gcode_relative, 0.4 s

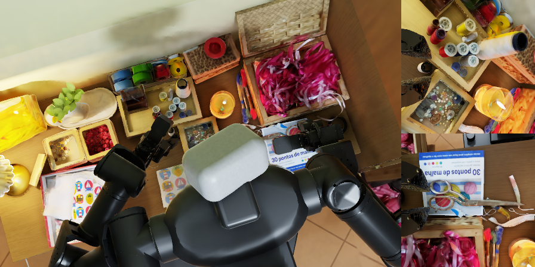R 162 -299 109, 18 -1 -98, 98 -6 18, 25. L 303 83 57, 36 -45 -82, -79 -61 0, 29. Camera 24 72 1713, 14 -5 -99, -30 -95 0

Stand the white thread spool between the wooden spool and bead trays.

T1 G91 G1 X0.0 Y0.0 Z0.0 A0.0 B0.0 C0.0 S24.7
T2 G91 G1 X-22.6 Y26.5 Z54.1 A0.0 B0.0 C0.0 S29.8
